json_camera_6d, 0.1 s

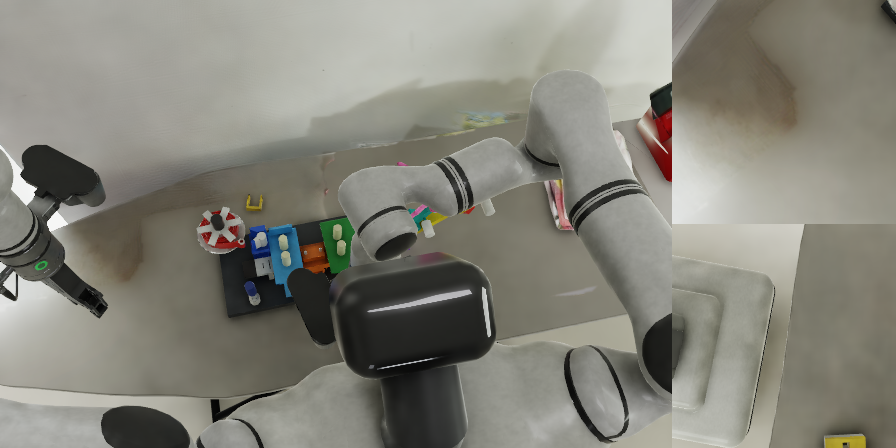R 47 148 868, 1 47 88, -42 -80 43, 42. L -340 106 780, 0 47 88, 88 42 -23, 33. Camera 870, 0 -48 -88
{"right": {"position": [0.047, 0.148, 0.868], "rotation": [-0.907, 0.373, -0.194, -0.421, -0.799, 0.431], "gripper": 0.042}, "left": {"position": [-0.340, 0.106, 0.780], "rotation": [0.478, -0.774, 0.415, 0.878, 0.420, -0.228], "gripper": 0.033}}

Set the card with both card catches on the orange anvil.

{"right": {"position": [0.046, 0.151, 0.872], "rotation": [-0.907, 0.372, -0.197, -0.421, -0.798, 0.432], "gripper": 0.041}, "left": {"position": [-0.340, 0.106, 0.781], "rotation": [0.479, -0.774, 0.414, 0.878, 0.421, -0.229], "gripper": 0.034}}
